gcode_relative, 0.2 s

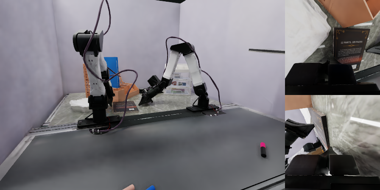R 205 38 13, 9 83 -55, -6 -55 -83, 0. L 229 229 25, 51 -23 -83, -10 -97 21, 0. Camera -677 316 307, 92 -31 -24, -32 -95 0

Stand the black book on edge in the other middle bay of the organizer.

T1 G91 G1 X1.3 Y-2.3 Z-0.9 A0.0 B0.0 C0.5 S0.0
T2 G91 G1 X-2.0 Y-10.1 Z-0.8 A-0.1 B0.1 C-0.1 S0.0
